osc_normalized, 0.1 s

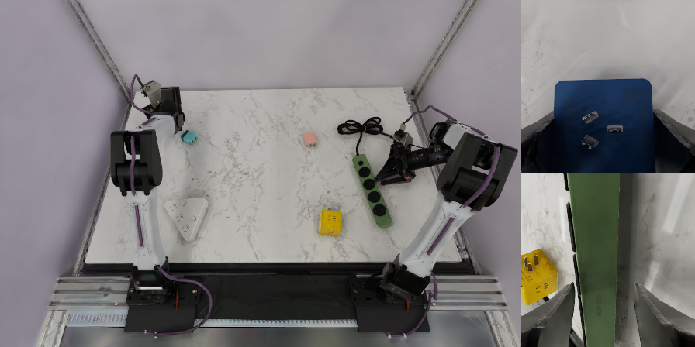R 334 -348 44, 12 76 -64, 11 -65 -75, 46. L 592 403 42, 62 59 -52, 69 -73 -1, 61. Camera -111 15 855, 50 3 -87, 1 -100 -3

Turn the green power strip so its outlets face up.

[0.005, -0.029, 0.002, -0.108, -0.023, -0.008, -0.21, 0.000, 0.000, 0.000, 0.000, 0.000, 0.000, 0.51]
